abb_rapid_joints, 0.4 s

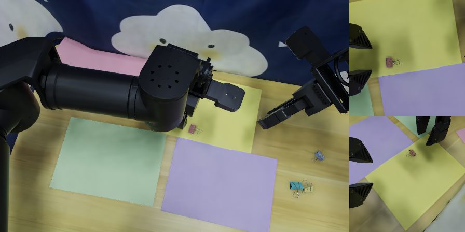R joints -108 -49 110 -96 -107 70 16, 402 -158 150, -17 35 -92, 70 -61 -37, 38. L joints -80 28 -92 -114 -4 75 -80, 394 46 91, 0 0 -100, -98 21 0, 39. Camera 174 33 793, 29 6 -96, 19 -98 0
T_ROB_R: MoveAbsJ [-108.5,-48.7,109.9,-96.4,-107.1,69.9,15.8], vmax, fine, tool0;
T_ROB_R: g_MoveTo 38.3;
T_ROB_L: MoveAbsJ [-80.1,28.4,-92.1,-114.2,-3.9,75.2,-80.0], vmax, fine, tool0;
T_ROB_L: g_MoveTo 39.4;

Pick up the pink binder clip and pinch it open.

T_ROB_R: g_MoveTo 38.9;
T_ROB_L: MoveAbsJ [-73.8,25.8,-92.6,-111.6,-5.4,76.2,-74.8], vmax, fine, tool0;
T_ROB_L: g_MoveTo 39.3;
